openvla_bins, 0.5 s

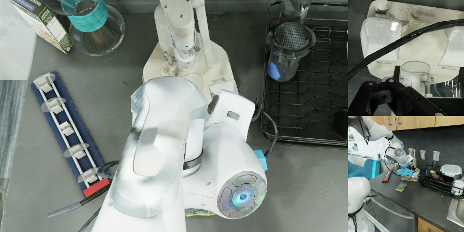R 41 -23 824, -13 -36 92, -94 34 0, 82. Camera 888, -10 -31 -95

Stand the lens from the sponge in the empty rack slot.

131 182 123 125 121 106 235
